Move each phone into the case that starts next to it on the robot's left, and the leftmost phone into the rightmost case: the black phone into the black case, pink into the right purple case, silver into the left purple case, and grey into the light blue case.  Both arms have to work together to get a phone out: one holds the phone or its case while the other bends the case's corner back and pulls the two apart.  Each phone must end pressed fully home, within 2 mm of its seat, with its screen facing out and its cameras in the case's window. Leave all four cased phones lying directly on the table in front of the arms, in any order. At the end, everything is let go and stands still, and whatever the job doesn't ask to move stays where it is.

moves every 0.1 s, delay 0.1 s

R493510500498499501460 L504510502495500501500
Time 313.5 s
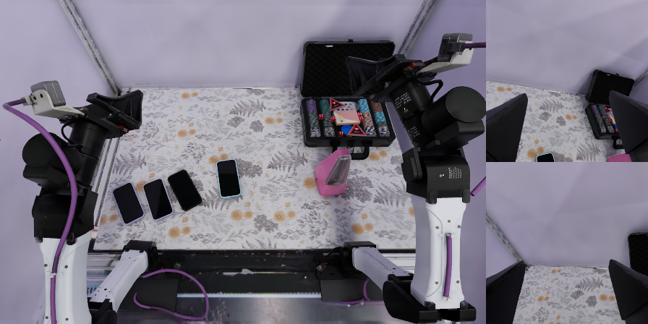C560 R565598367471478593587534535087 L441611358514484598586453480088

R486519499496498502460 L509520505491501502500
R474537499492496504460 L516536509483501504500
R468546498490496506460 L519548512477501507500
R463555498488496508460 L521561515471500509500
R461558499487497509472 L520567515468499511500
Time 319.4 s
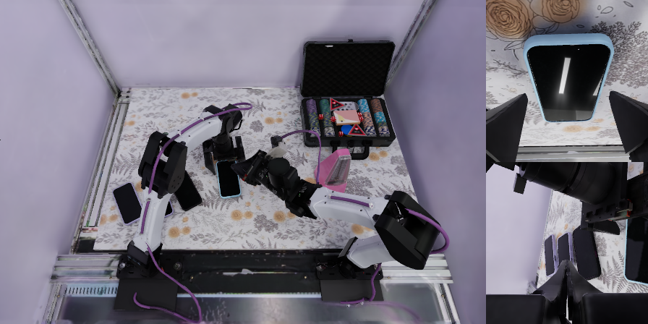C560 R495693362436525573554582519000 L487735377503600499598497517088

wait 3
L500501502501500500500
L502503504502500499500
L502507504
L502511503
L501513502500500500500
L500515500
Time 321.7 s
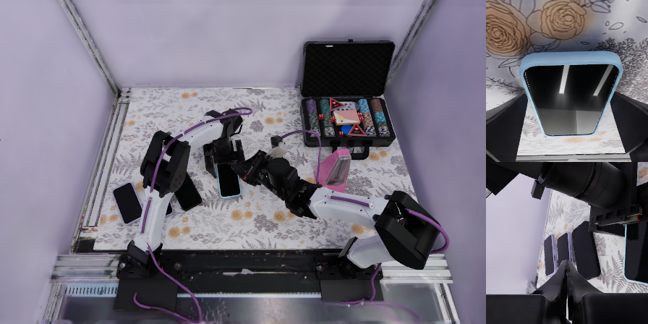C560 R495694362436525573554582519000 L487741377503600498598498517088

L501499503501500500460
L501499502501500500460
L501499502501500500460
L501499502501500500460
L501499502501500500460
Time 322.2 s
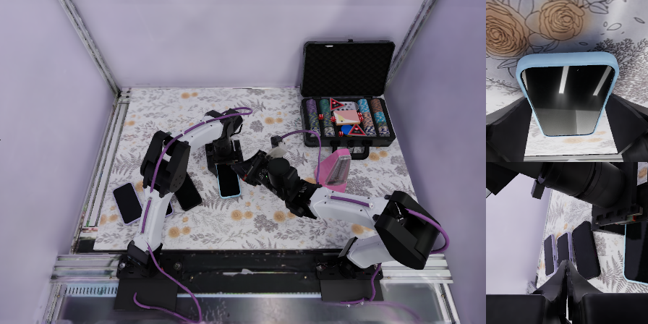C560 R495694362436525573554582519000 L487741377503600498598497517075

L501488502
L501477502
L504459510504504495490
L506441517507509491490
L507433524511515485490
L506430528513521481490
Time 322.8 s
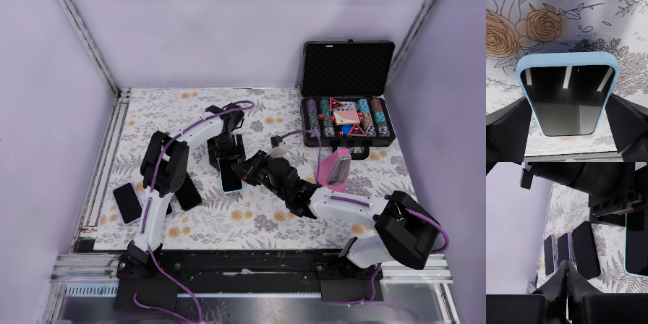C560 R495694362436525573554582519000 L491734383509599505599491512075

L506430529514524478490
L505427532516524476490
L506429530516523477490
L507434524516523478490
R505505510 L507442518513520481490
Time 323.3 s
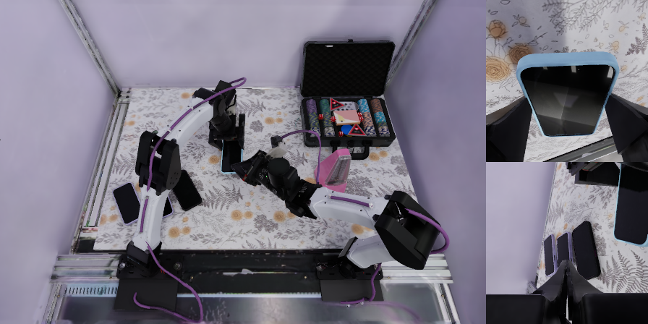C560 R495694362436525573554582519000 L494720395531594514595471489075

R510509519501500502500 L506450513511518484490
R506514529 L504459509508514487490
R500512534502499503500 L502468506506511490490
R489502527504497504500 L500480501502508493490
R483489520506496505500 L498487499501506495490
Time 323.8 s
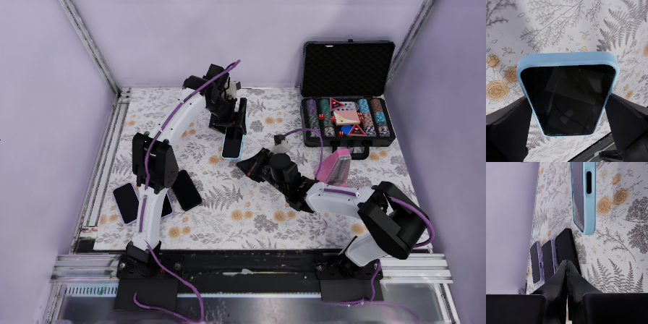C560 R499705370439532573557581512000 L497707401546587519587460471075

R483473514509496507500 L498489498500504496490
R486467511510497508500 L497488499501503496490
R491470509509498506500 L497488499500503496490
R493474508508498505500 L497488499500503496490
R493476507507498504500 L497488499501502497490
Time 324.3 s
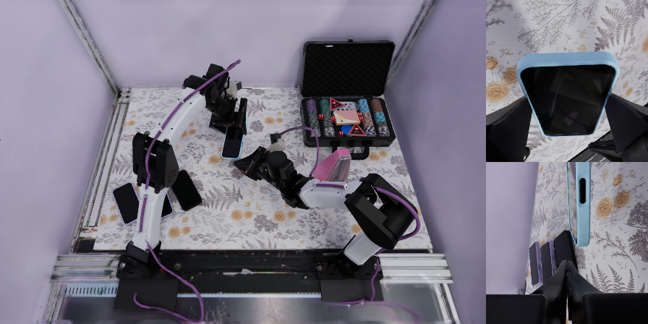C560 R497706372437530572555582514000 L497707400548586517585458469075

R493477507507498504500 L498490500501502497490
R494479507506499504500 L500493499
R496485505504499503500 L501493499
R499494502 L501494500
L500495501
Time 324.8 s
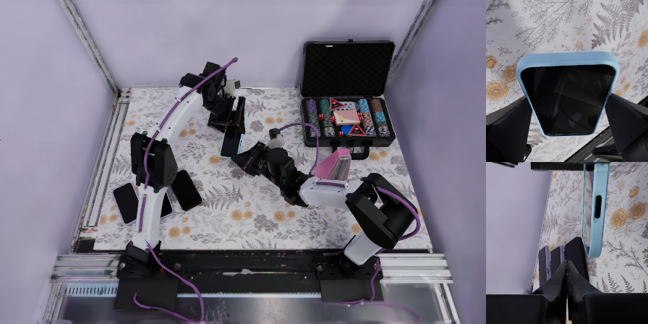C560 R495700374435523572552583520000 L497705400551585516584456467075

L500498500
R501502499
R501502499
hold
R501502499
R501502499
hold
R501502499
R501502499
R501504501
R501507503
R501509504
R501512505
R500512504
R500508503
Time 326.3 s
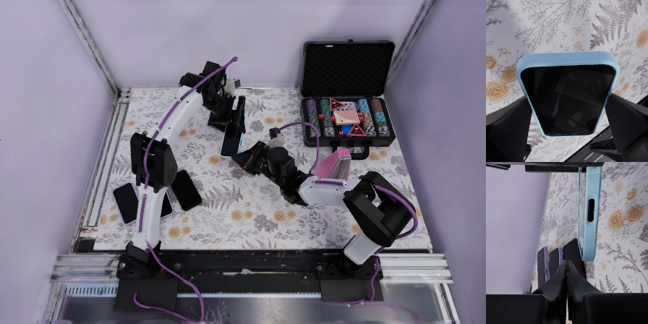C560 R495702375435524572552583519000 L497705400551584516583456467075

R499505501
R500503500
R500503500
R500504500
R500504500
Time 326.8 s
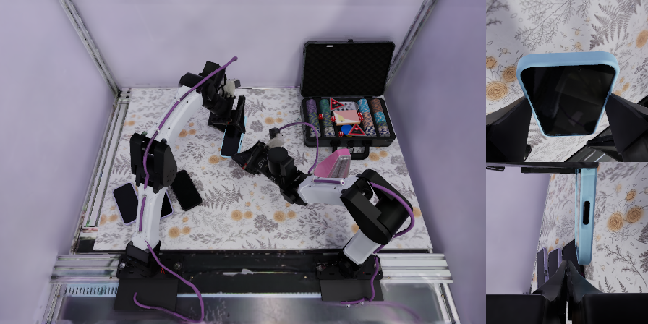C560 R495702376435523572551583520000 L497704400551584516583456467075

R500504499
R501503499
R501503499
R501503499
R501503499
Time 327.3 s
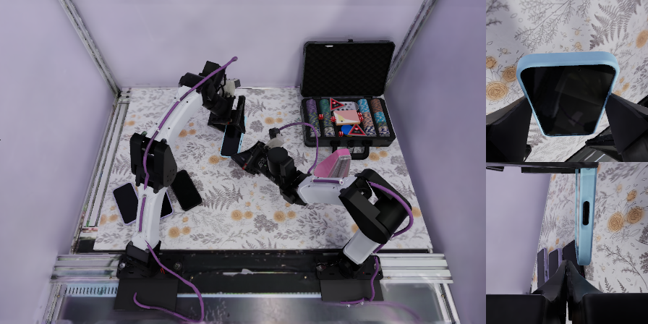C560 R495703376435523572551584520000 L497704400551584516583456467075

R501502499
hold
hold
hold
hold
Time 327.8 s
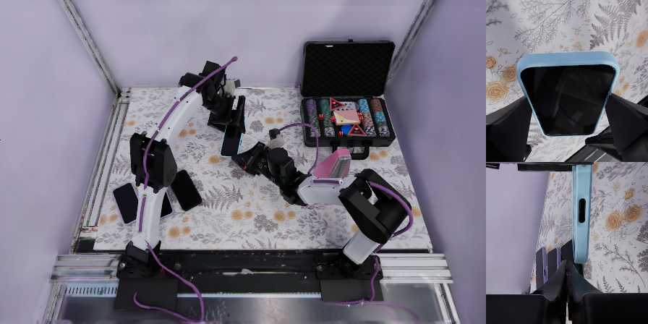C560 R495703376435523572552583520000 L497704400551584516583456467075

R500500500500501500540
R500500500500500500540
R500499500500500500540
R500502500499501499510 L500500498
R501503500499501498506 L500500498
R501503500 L500500498
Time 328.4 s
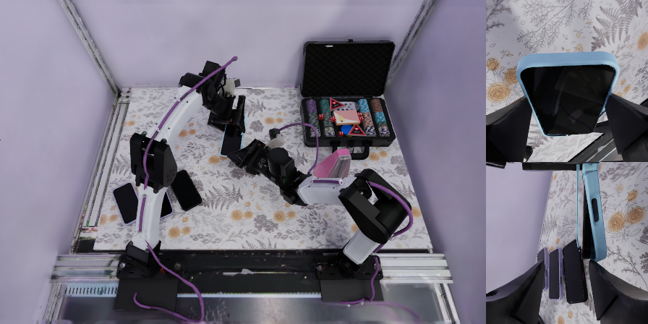C560 R495702376434522572551584521046 L497704401551584518584457466075

R501503500 L500500498
R501503500 L500500498
R501503500 L500500498
R501502501 L500500498
hold
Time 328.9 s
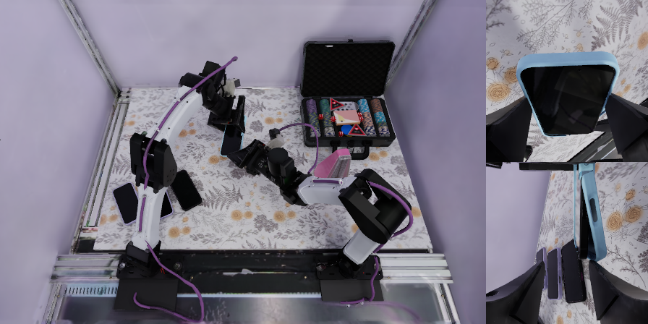C560 R495703376435523572552583520046 L497704401551584517584457466075

hold
R500497501
R499496501
R499495501
R499495501
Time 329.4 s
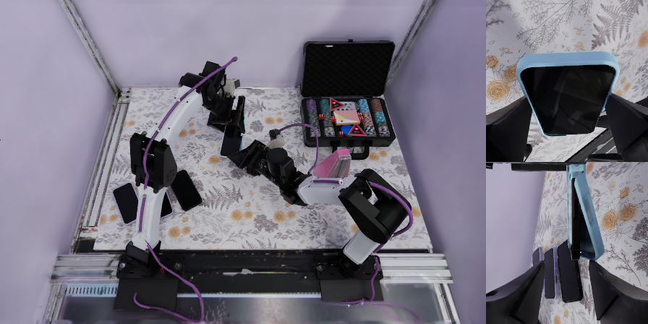C560 R496704376436525573553583518046 L497704400550585517584457467075

R499495501
R499495501
R499495501
R499495501
R499495501
R499496501
R499496501
R499497500
R499497500
R499497500 L502501499
R499497500
R499497500
R499497500
R500497500
R499498500
R499498500
R499498500
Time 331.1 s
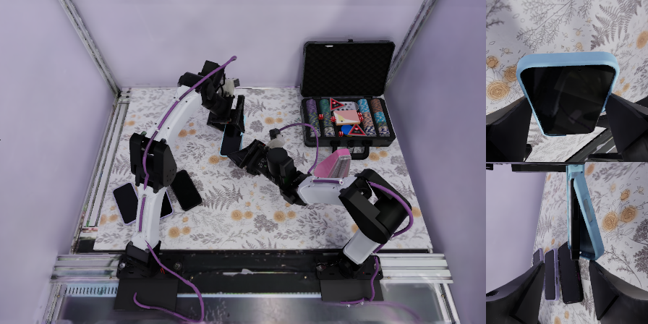C560 R495704376436524573553583519047 L496704401551584517584456467075

hold
R499498500
hold
R501496503
R502494507
R502493509
R504494511
R506500510
R506500509
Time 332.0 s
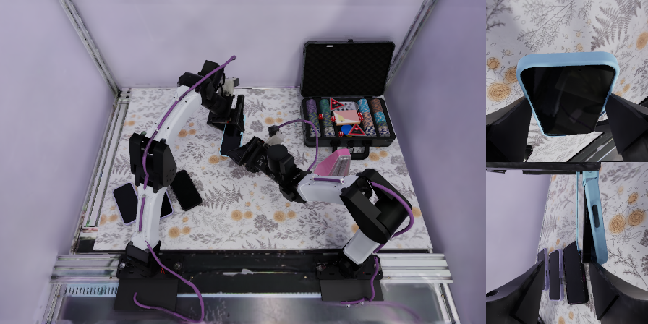C560 R494701377434523572552583520047 L496704401551584518583456466075

R504500509 L499502498
R503500509 L499502498
R503500509 L499502498
R503500508 L500502498
R503500508 L500502498
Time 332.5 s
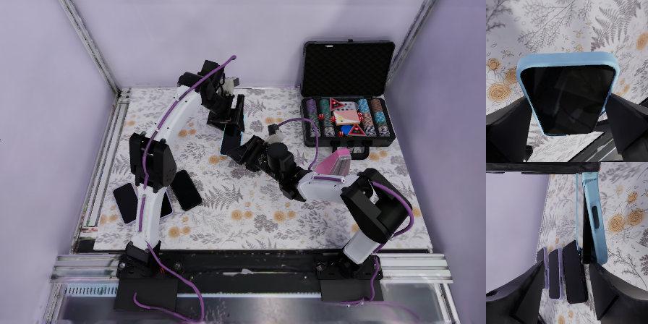C560 R494701378434525571552583520047 L496704401551584518583456466075

R503500508 L500502498
R503500508 L499502498
R503500507 L499502498
R502501505 L499502498
R500504501
R500504500
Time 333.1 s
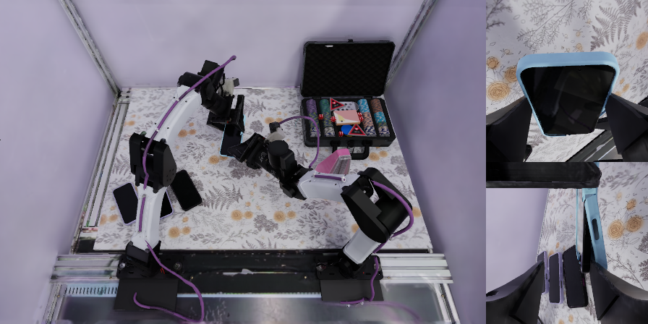C560 R495700380435523572552583520047 L496704401551584517583456467075

R500504500
R500504499
R500504499
R500504499
R500504498
R501504498
R501504498
R501504498
R501508500
R502511502
R502513503499500500486
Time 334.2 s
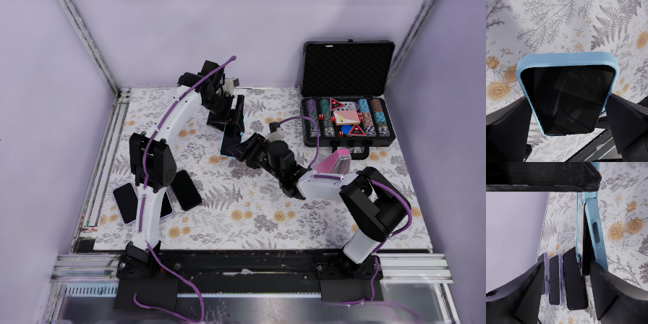C560 R495701380435523573552583520047 L496704401551584517584456467075

R502514503499500500486
R501512502499499500476 L501498501
R500510501499499500486 L502498501
R499509500499499500486 L502498501
R496504499500498500495 L502497501
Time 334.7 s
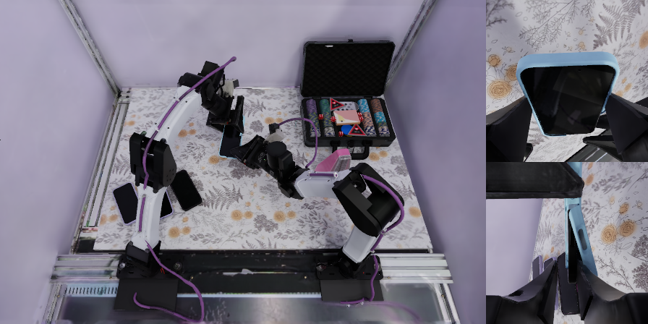C560 R495704382436523573552583519020 L496705401550585517584457468075

R497504498 L502497501
R497502498 L502497501
R497502497499498500484 L502497501
R497502497499498500484 L502497501
R497500497500497501492 L502497501
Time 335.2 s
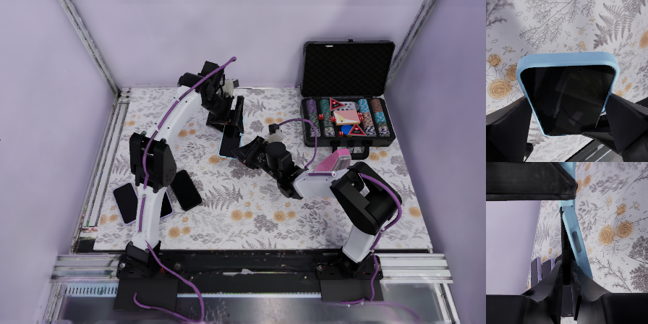C560 R495705383437524574553583519008 L495705401550585517584457467075

R497500496500497501493 L502497501
R497499497500497501493 L502497501
R497500497500497500493 L502497501
R497500497 L502497501
R497500497 L502498501
R498500497 L502498501
R498501497 L502499501
R498501498 L502499501
R498501498 L502499501
R498501498 L502499501
R498501498 L502499501
